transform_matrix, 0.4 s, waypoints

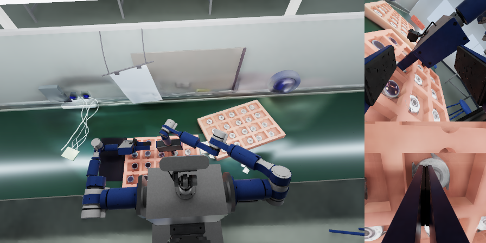R 361 60 41, 6 -13 -99, -2 -99 13, 0. L 373 213 145, -1 -100 0, -71 1 71, 64. Camera -169 10 1285, 53 -2 -85, -6 -100 -2
right matrix: 0.998 -0.016 0.059 0.361 -0.009 -0.992 -0.126 0.060 0.060 0.125 -0.990 0.041; gripper: 0.000
left matrix: 0.708 -0.706 -0.005 0.373 -0.002 0.005 -1.000 0.213 0.706 0.708 0.002 0.145; gripper: 0.064

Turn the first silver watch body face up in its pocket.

right matrix: 0.998 -0.026 0.056 0.361 -0.018 -0.990 -0.139 0.050 0.059 0.137 -0.989 0.040
left matrix: 0.710 -0.705 -0.006 0.373 -0.004 0.005 -1.000 0.208 0.705 0.710 0.001 0.147; gripper: 0.062
